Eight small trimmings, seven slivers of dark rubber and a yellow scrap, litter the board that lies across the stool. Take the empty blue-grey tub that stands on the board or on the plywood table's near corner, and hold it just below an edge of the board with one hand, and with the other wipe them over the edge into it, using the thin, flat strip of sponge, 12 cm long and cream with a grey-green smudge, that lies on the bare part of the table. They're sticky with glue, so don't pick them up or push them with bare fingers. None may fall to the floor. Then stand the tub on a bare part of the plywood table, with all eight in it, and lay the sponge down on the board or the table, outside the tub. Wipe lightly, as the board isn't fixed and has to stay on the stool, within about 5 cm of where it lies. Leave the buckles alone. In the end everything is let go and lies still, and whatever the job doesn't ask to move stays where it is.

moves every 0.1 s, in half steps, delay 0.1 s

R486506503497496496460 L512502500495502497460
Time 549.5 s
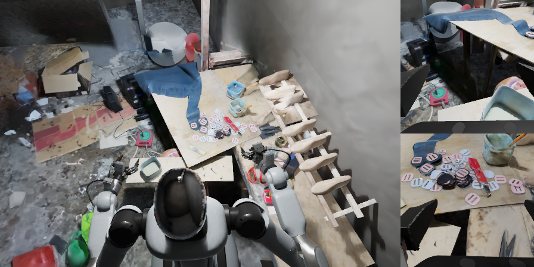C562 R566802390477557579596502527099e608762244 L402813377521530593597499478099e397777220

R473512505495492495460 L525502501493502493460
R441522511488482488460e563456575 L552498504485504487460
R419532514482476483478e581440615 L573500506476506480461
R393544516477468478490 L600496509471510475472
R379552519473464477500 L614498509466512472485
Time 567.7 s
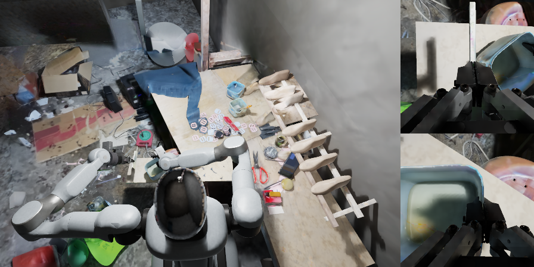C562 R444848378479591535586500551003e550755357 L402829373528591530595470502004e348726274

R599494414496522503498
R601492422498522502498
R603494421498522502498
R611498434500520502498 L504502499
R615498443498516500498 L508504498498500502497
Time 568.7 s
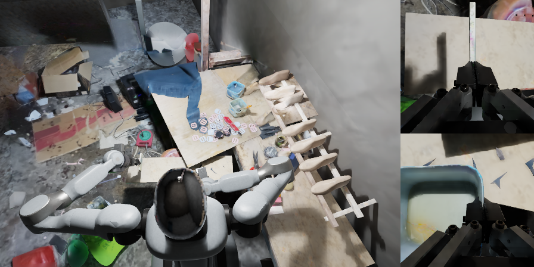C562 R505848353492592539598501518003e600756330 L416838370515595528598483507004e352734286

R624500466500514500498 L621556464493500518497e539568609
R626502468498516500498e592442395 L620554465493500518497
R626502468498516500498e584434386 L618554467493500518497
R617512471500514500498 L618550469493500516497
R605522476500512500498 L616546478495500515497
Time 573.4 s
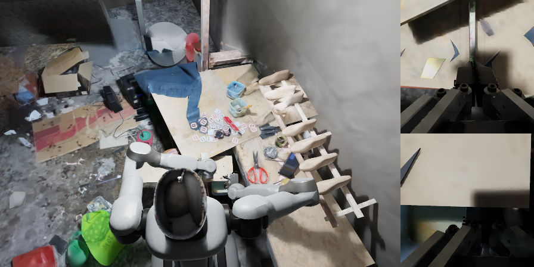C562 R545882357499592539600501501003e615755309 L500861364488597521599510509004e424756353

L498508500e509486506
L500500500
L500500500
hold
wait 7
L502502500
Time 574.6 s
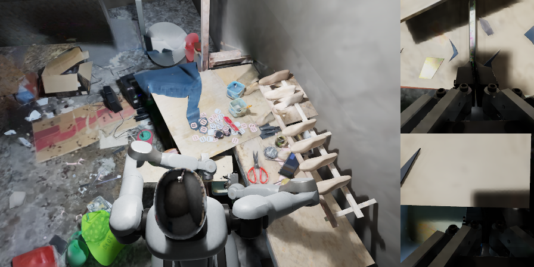C562 R545882357499592539600501501003e615755309 L501861364488597521599510509004e426755353

L506502499
L508504498
L514504499
L516504499
L524502499
L527502501498502498500
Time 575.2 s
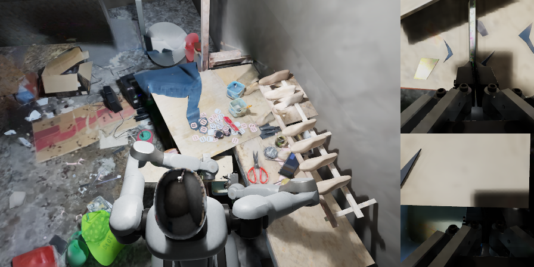C562 R545882357499592539600501501003e615755309 L503862365487597522599511509004e429755353

L531500500498504498500
L531500502498504498500
L537500501499510496500
L539500503499514496500
L543502500499516496500
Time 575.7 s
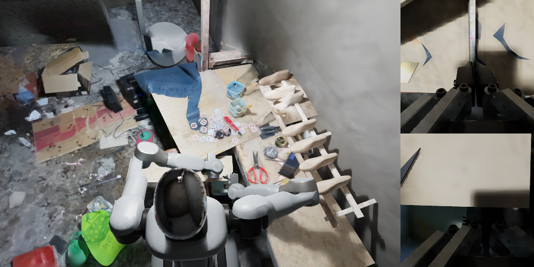C562 R545882357499592539600501501003e615755309 L511861366491597522600509501004e433761351

L547504499499516496500
L544506498497522496500
L539508492495524495500
L527506495497516494500e503532475
L520502496497516496500
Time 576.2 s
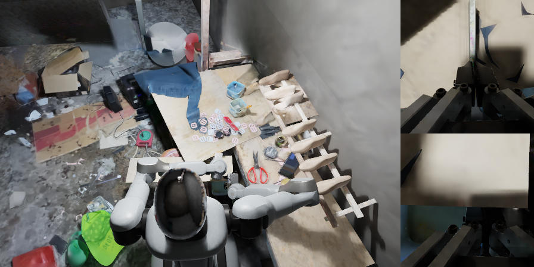C562 R545882357499592539600501501003e615755309 L521862366498597523598506482005e434776341

L518502497497520496500
L518502497499518496500e499480516
L514500499500518498500e499480516
L506500499500512500500
L508500498500510498500
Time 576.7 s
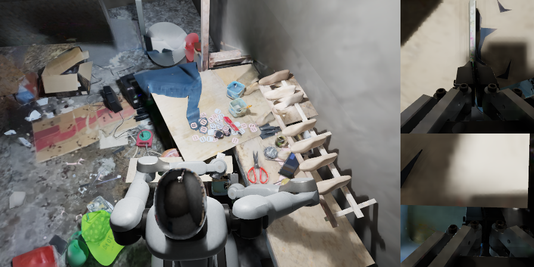C562 R545882357499592539600501501003e615755309 L524862366503597522595505468005e434775342

L514500497500516498500e500500500
L510500498498512498500
L504500497
L504502497
L504504497
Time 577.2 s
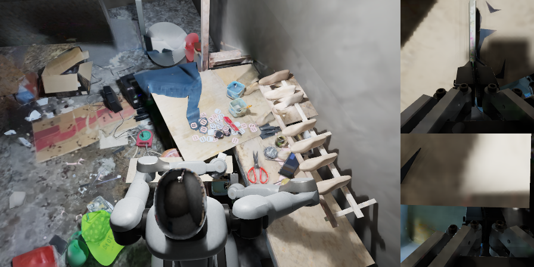C562 R545882357499592539600501501003e615755309 L526862366505597522592504461005e434776341

L501504496
L500500500
hold
hold
hold
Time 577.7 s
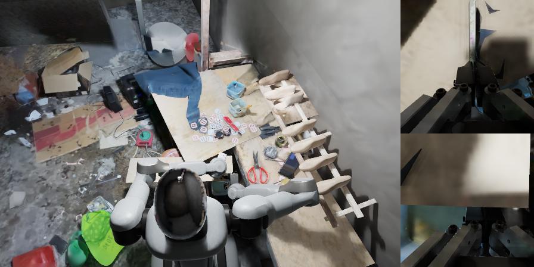C562 R545882357499592539600501501003e615755309 L526862366505598521592504461005e434776341

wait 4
L498496500
L496492503
L493486507504512501500e490458532
L495482515506522501500e486440545
L497486525509536502500
L499494525509544502500
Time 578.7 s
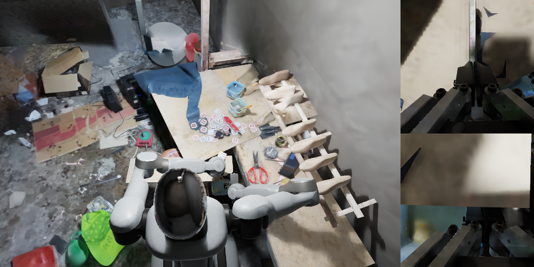C562 R545882357499592539600501501003e615755309 L526860368507597522587505451005e432769346

L501498526511548502500e493436536
L501498526511550504500e498424541
L500498531513552504500
L503500526511552504500
L499500527509550504500e512420530
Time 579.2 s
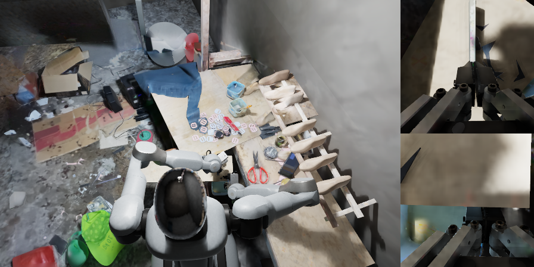C562 R545882357499592539600501501003e615755309 L526860375518595525553512416005e431753354

L502498532511552504500e510434522
L500498533513552504500
L499502527511550504500
L501502526511548502500
L503502526509546502500
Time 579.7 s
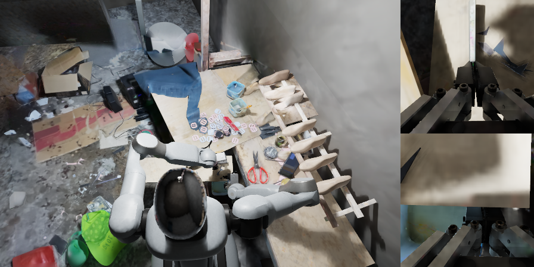C562 R545882357499592539600501501003e615755309 L527860382527593523509521403005e432742358

L502506520507534503500
L501510516506522501500
L502512508504512501500
L500510500
L504504497
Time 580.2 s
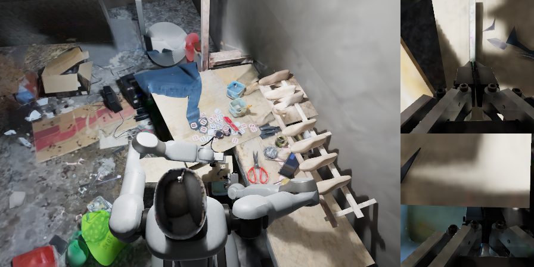C562 R545882357499592539600501501003e615755309 L527862385529593521491525404005e432741358

hold
hold
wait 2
L503500495500502498500
L502500489
L498500478496504499500
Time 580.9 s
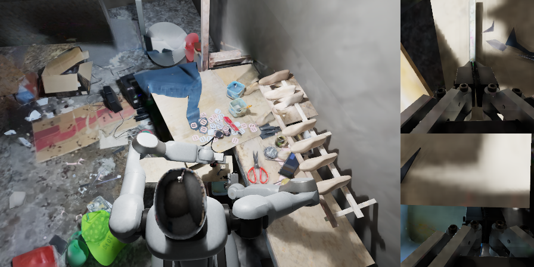C562 R545882357499592539600501501003e615755309 L528862385530593521490525404005e432742358

L494500469494504499500
L493500465492504502500
L493500463488504502500
L492500459488502502500
L492500459488500500500
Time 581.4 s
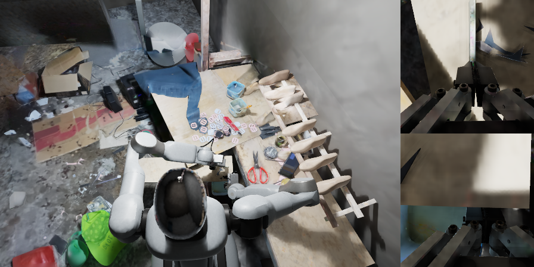C562 R545882357499592539600501501003e615755309 L527862377530594514488518402005e430741358

L494500456488500500500
L493500454490498502500
L495500454490496502500
L500500455492492502500
L501500461494490501500
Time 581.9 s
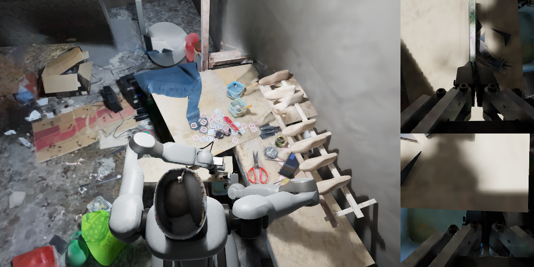C562 R545882357499592539600501501003e615755309 L525862368528596508491511401005e429741358

L502500457494490499500e502500500
L501500461494490501500e507492503
L499500465496494503500
L501500471498496500500
L501502473
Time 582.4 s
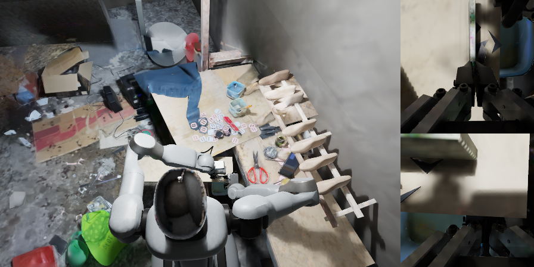C562 R545882357499592539600501501003e615755309 L526862361528596508499509400005e430742358

L497502476498496500500e513482506
L497502474e516478507
L498502478498498500500
L498502480
L498502478496496501500e509490502
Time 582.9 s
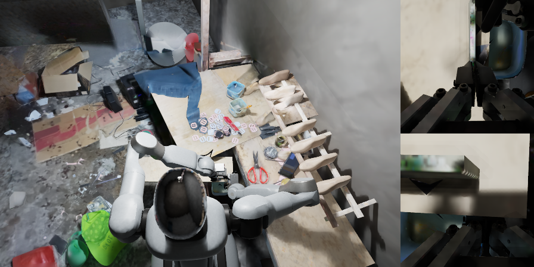C562 R545882357499592539600501501003e615755309 L526861359528596509503509400005e431740359

L498502480e511488504
L497502486
L496502491
L496502491
L500500500500500500500
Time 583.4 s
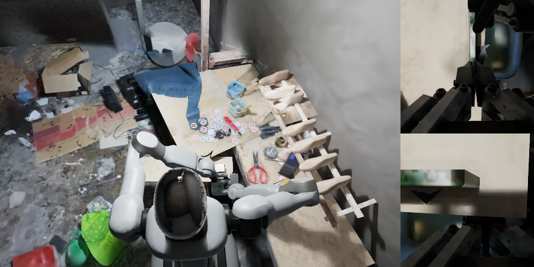C562 R545882357499592539600501501003e615755309 L527861357527596509504508400005e432739359

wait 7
L500500492500500500490
L499500486
L499500476
L501498471
L499500476
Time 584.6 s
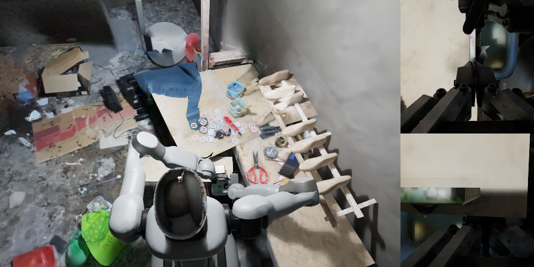C562 R545882357499592539600501501003e615755309 L527861354527596509504508400004e432740359

L499500486
L491498494
L481498496
L453496497e473468505
L430494497e456458504
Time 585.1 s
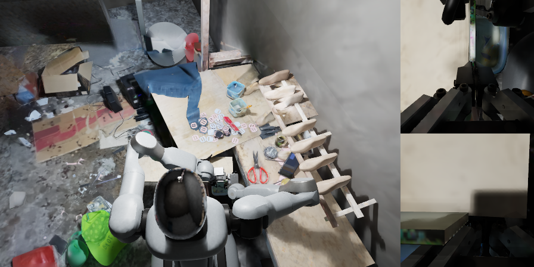C562 R545882357499592539600501501003e615755309 L523861352528596508505507400004e427739358

L404492500500492502496
L396492500498482500496
L393490502494468501496
L393488506494456501496
L398488509494450501496e417478473
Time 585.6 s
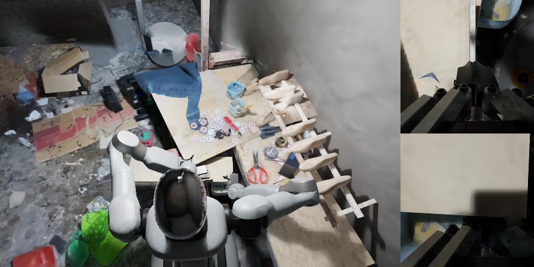C562 R545882357499592539600501501003e615755309 L496859354523596512527506404004e408733355

L400488507494450499496e426470474
L411488515496450503496
L423492511496448503496
L456492506500448500496
L473494505500448502496e488518490
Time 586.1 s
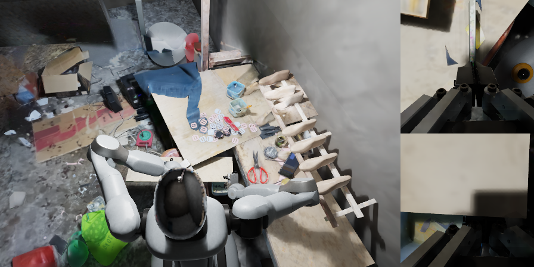C562 R545882357499592539600501501003e615755309 L474858357514597518569503428004e393732349

L487496505501450504496e501524496
L488496510501450504496
L491498506501448504496
L486496511503448504496
L488498510503448504496
